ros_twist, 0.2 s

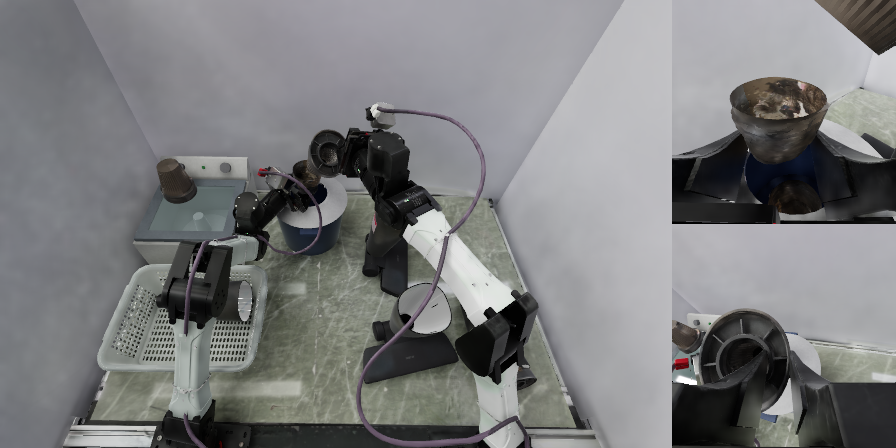R 539 35 390, 93 37 -8, 34 -90 -26, 24. L 604 142 221, 74 -62 26, -64 -77 -5, 65. Camera -60 33 867, 63 2 -78, 6 -100 2

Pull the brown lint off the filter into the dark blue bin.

right_twist: {linear: {x: 0.000, y: 0.002, z: 0.003}, angular: {x: 0.00, y: 0.00, z: 0.00}}
right_gripper: {position: 0.000}
left_twist: {linear: {x: 0.001, y: -0.006, z: 0.002}, angular: {x: -0.01, y: -0.02, z: 0.00}}
left_gripper: {position: 0.087}
